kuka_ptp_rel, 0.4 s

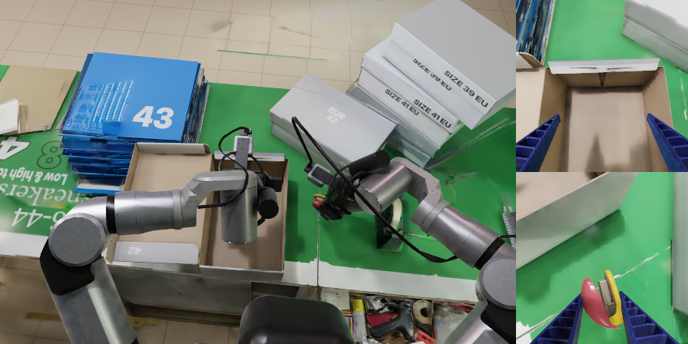R joints 66 -153 -83 -92 -116 53 -107, 485 -114 81, 28 38 -88, 88 -48 7, 41. L joints 57 160 91 -108 77 75 4, 494 87 171, 67 2 -74, 4 -100 0, 103. Camera 19 28 1030, 49 3 -87, 10 -100 2

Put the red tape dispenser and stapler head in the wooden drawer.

R: PTP_REL {A1 -2.29, A2 3.93, A3 0.97, A4 -7.20, A5 2.20, A6 -0.78, A7 5.46}
R: GRIP(0.0)
L: GRIP(103.3)
